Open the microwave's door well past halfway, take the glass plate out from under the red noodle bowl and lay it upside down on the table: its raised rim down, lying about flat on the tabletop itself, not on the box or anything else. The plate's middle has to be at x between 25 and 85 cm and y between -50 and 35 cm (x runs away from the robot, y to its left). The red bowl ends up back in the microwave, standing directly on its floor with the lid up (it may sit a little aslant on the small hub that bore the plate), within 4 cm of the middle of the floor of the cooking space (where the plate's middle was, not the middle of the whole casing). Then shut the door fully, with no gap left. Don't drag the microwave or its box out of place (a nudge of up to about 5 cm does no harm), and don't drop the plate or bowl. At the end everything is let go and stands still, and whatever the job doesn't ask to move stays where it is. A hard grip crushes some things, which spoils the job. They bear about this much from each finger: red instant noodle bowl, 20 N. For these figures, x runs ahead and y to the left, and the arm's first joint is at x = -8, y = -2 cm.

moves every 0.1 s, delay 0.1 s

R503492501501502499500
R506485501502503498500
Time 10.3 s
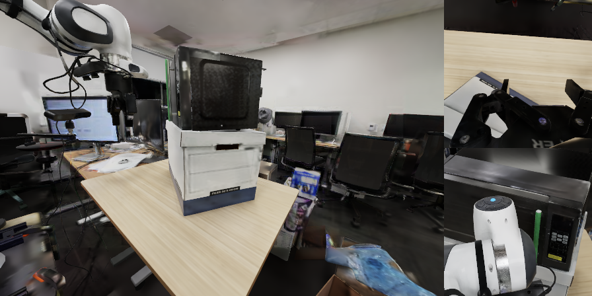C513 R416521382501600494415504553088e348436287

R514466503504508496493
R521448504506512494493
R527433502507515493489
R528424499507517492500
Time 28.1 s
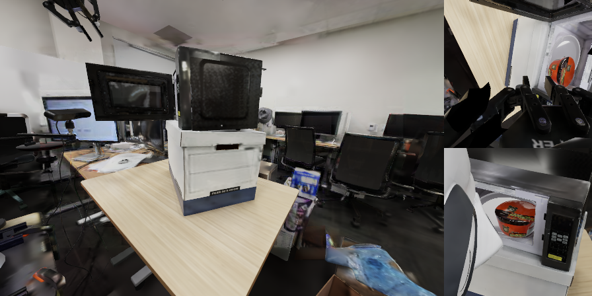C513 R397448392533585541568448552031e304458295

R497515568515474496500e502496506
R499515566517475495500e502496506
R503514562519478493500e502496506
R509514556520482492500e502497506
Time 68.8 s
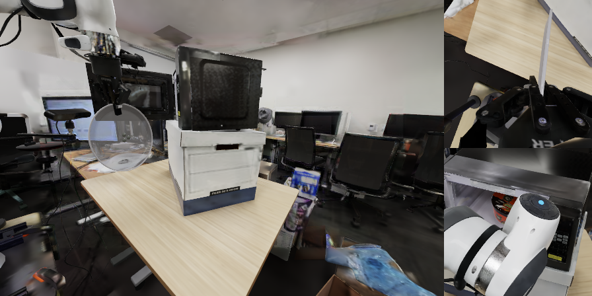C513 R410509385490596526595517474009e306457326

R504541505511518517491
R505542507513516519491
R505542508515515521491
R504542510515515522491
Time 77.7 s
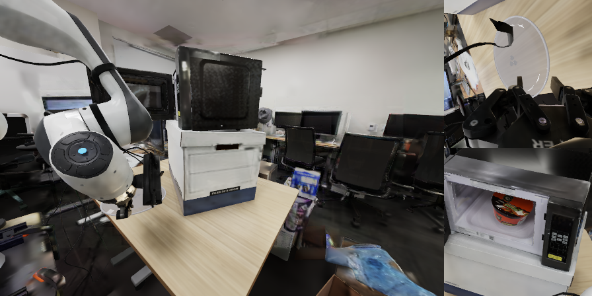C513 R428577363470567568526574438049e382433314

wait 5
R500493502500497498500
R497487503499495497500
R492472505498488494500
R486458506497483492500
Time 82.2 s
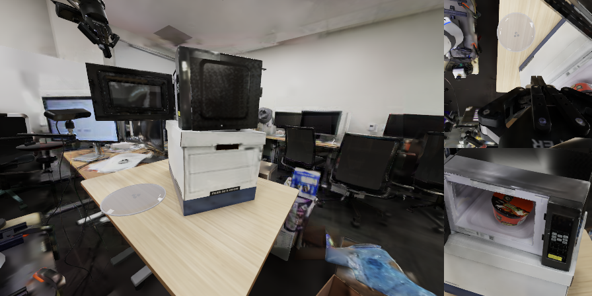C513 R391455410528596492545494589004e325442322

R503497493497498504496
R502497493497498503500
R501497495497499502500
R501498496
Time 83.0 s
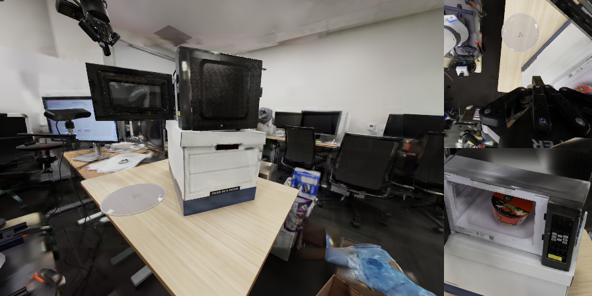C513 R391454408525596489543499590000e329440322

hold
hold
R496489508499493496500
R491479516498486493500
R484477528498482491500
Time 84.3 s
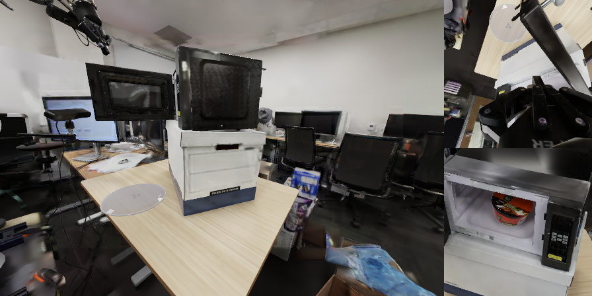C513 R377447427543590494513501599000e329442331

R479493545502486495500
R484494537502489496500
R483496538502490496500
R481499540502490495500
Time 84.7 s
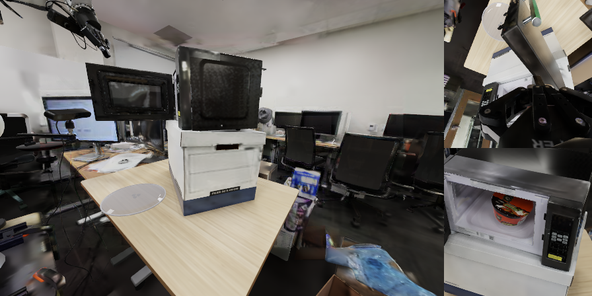C513 R371448436546589497503502600000e330444337

R478502544502490495500
R478514542502492495500
R480525539502493496500
R485527532503495497500
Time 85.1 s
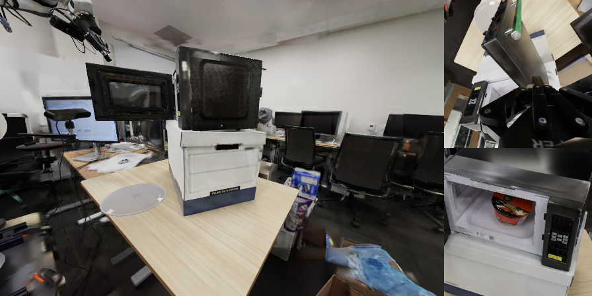C513 R366450446549587501495502600000e330447343

R493532517503497498500
R501537503503498499500
R503532497503498500500
R508526483504498500500
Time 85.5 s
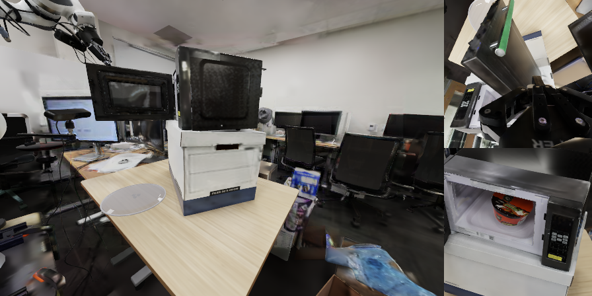C513 R364459450552586501492503600000e325449342

R514520474504498499500
R516515472504498499500
R519512468503496497500
R523509466503495496500
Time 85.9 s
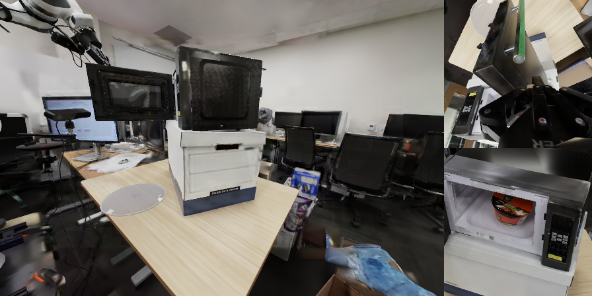C513 R368463442551586502491503600000e321447331

R526507462503495494500
R529506459504495493500
R530505459504495492500
R531504458504495492500
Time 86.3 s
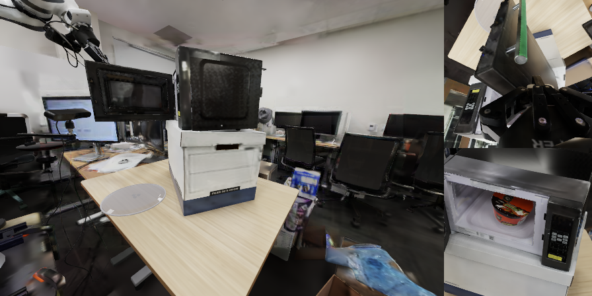C513 R375464432552585505487503599000e317446319

R524504468504496493500
R527504468504496493500
R530503468504495493500
R535503465504495493500e484515461
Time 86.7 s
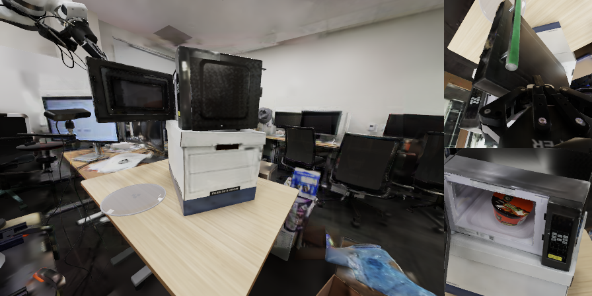C513 R382465423556582507483503599000e312449310

R527503471504495495500
R529504472504495495500
R532504473505495495500
R538504471505494495500
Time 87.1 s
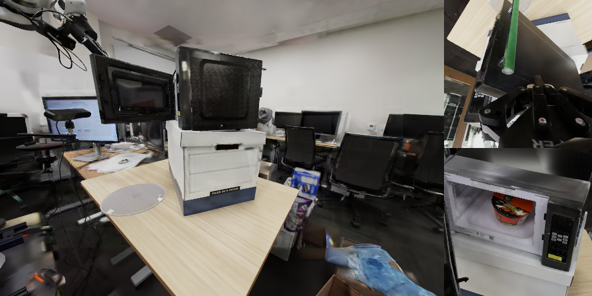C513 R391464414560580509480503598000e310451303

R530504477504495496500
R532505477504495496500
R535505479504494495500
R540505478505494495500e493510481
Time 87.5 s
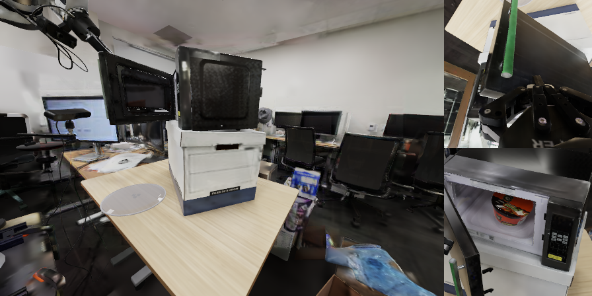C513 R401464408562578512477503597000e309453299

R531506482504495496500e494509484
R533506483504495496500
R537505485504495495500
R543505485505494495500
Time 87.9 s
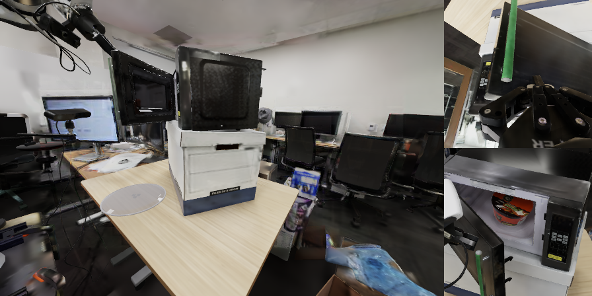C513 R412464403564575515473503596000e308454297

R535505488504495496500
R537506490504495496500
R540505493504495496500
R546506494504495496500
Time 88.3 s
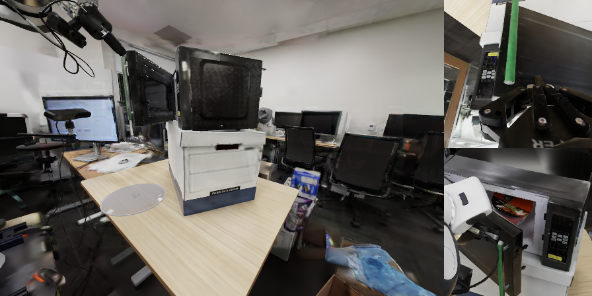C513 R423464399567572519470503595000e309453296

R536507497504496497500
R539507500504495498500e511489505
R541507503504495498500
R539506504504495498500
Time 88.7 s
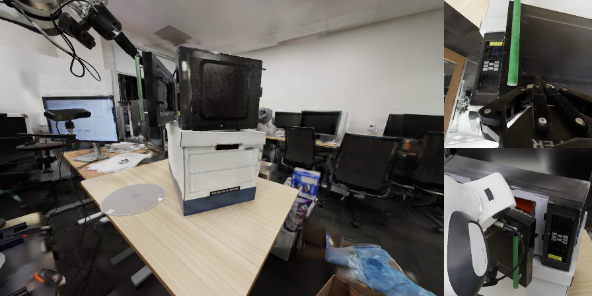C513 R434464398569569522467503594000e311451298

R538507506504495499500
R534507508504495499500
R529507509504496500500
R521506508504497500500
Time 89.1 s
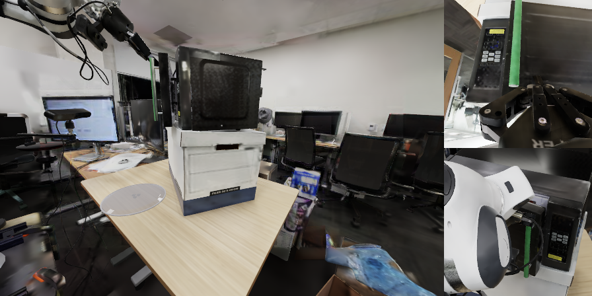C513 R444464398569568524464503593000e315447301

R522506508504497500500
R526506509504497500500
R529506510504497500500
R531506511504497500500
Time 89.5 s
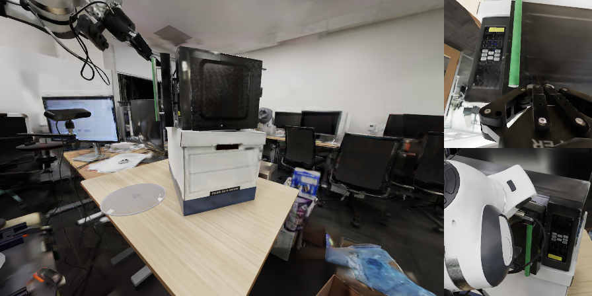C513 R445464398569568525463503593000e316447301

R532506511504497500500
R533506512504497500500
R532506512504497500500
R529506511504498500500
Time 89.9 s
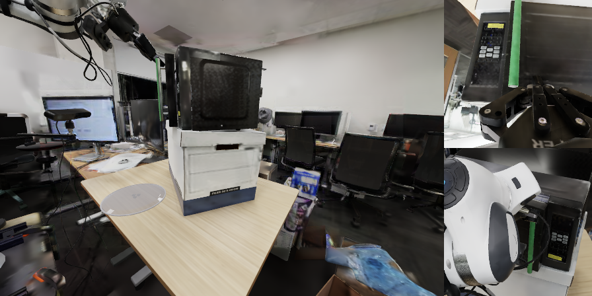C513 R449464399569568526462503592000e318445302

R522506509503498500500
R513505507503498501500
R505502506503498500500
R502501505503498500500
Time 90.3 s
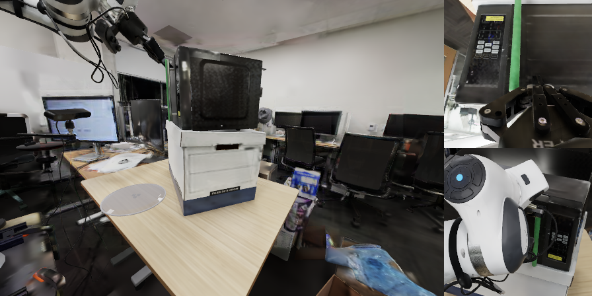C513 R454465401568568527461502592000e322442304

R502501505503498500500
R502501505503499500500
R502501505503499500500
R502501505503499500500
R502501505
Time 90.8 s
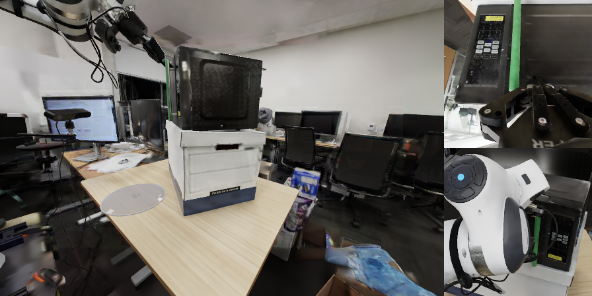C513 R454465401568568528461502592000e322442304

R502501505
R502501505
R502501504
R502501504
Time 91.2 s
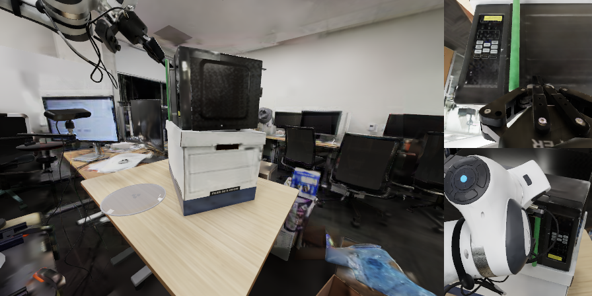C513 R454465401568568529460501592000e323442303

R498498503
R495495501
R487488496501500500514
R479481491500500501506
R472476484499501503524
R466476479497501505514
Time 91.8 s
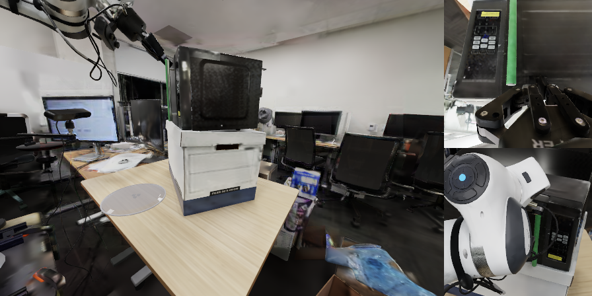C513 R453462401568566531459499591010e323442302

R465477476495501508540
R466480475494501509536
R469483478494501510540
R472486480495500511540
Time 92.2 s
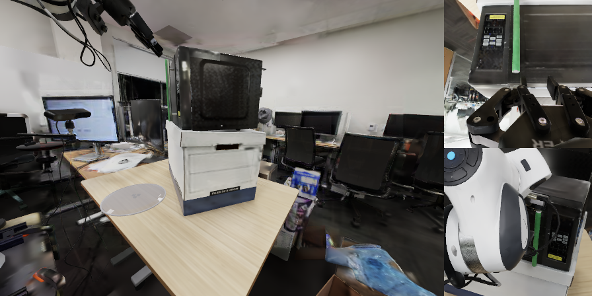C513 R446453396566569529460500592043e320444298

R475491485495500510540
R478494488496500509531
R481499492497500507521
R483503495497499507512
